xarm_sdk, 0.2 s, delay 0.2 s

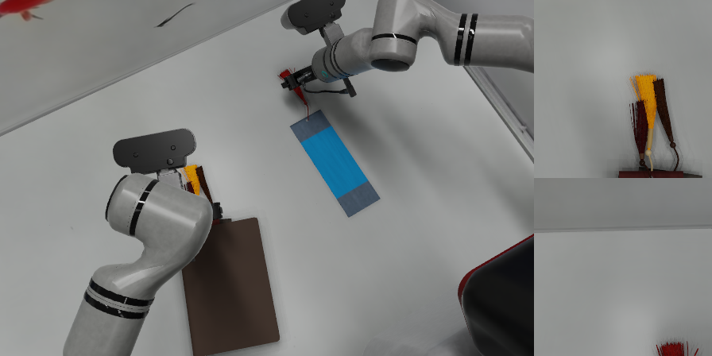R 513 -79 38, 43 13 -89, 9 -99 -11, 19. L 351 203 88, 18 -6 -98, -31 -95 0, 21. Camera 169 172 806, 24 -13 -96, -48 -88 0
right.set_servo_cartesian([512.6, -79.1, 38.1, -173.2, -26.1, 1.9])
right.set_gripper_position(252)
left.set_servo_cartesian([351.2, 203.2, 88.2, 179.9, -10.9, -17.9])
left.set_gripper_position(283)

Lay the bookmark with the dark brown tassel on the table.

right.set_servo_cartesian([507.1, -92.1, 55.6, -174.1, -25.7, 2.4])
right.set_gripper_position(267)
left.set_servo_cartesian([351.5, 198.3, 83.4, 179.8, -11.0, -17.9])
left.set_gripper_position(290)
